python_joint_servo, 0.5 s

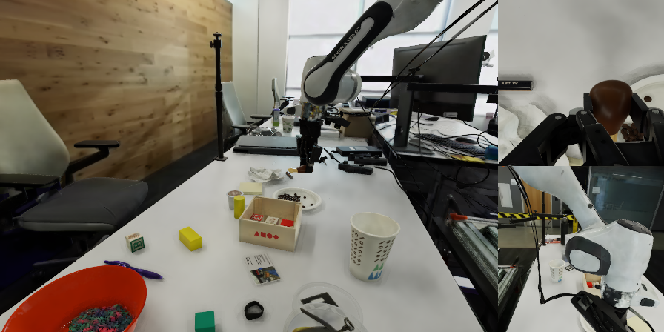R joints -27 20 -4 -122 5 144 -63, 502 -290 81, 2 1 -100, -51 86 -1, 41. Camera 447 580 384, 27 -90 -33, -96 -28 1
arm.servo_j([-0.463, 0.349, -0.065, -2.128, 0.081, 2.510, -1.105])
arm.gripper.move(0.041)

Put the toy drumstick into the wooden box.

arm.servo_j([-0.303, 0.227, -0.070, -2.255, 0.035, 2.494, -0.718])
arm.gripper.move(0.001)
